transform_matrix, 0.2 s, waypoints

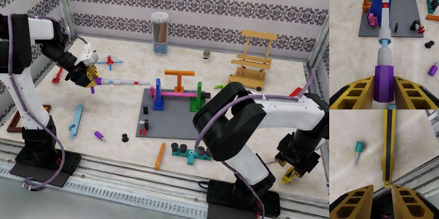R 89 -421 72, 12 -4 -99, -57 -82 -3, 25. L 279 244 124, 12 -70 -71, -99 -17 0, 26. Camera -433 -181 755, 69 17 -70, 23 -97 -1
right matrix: 0.812 -0.572 0.115 0.089 -0.571 -0.820 -0.044 -0.421 0.120 -0.030 -0.992 0.072; gripper: 0.025
left matrix: 0.118 -0.986 0.117 0.279 -0.698 -0.166 -0.696 0.244 0.706 0.001 -0.708 0.124; gripper: 0.026

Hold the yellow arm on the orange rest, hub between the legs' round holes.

right matrix: 0.809 -0.581 0.093 0.083 -0.577 -0.814 -0.065 -0.422 0.114 -0.001 -0.994 0.067
left matrix: 0.111 -0.986 0.122 0.279 -0.701 -0.165 -0.694 0.245 0.705 -0.009 -0.709 0.124; gripper: 0.000
